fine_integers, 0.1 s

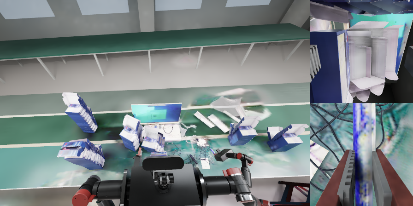R 318 -549 85, 37 20 -91, 46 -89 -1, 12. L 342 173 194, 99 -15 0, 0 -1 100, 69. Camera -94 25 1356, 66 0 -75, -3 -100 -3
31844,-54861,8498,-28833,-6941,-6360,1206,34202,17312,19396,12816,10908,10989,6941

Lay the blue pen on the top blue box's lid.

31857,-54759,8629,-28879,-6941,-6345,727,34213,17325,19409,12806,10904,11007,6958
